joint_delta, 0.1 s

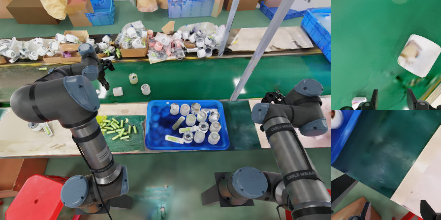R joints -100 -64 -133 -73 90 -41, 260 -532 173, 0 0 -100, 51 -86 0, 71. L joints -77 -117 -95 -57 90 64, 643 358 75, 1 -1 -100, -78 -62 0, 44. Camera -98 -22 975, 51 -1 -86, -5 -100 -2

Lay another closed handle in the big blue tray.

R500500500500500500501 L592484519492501608499
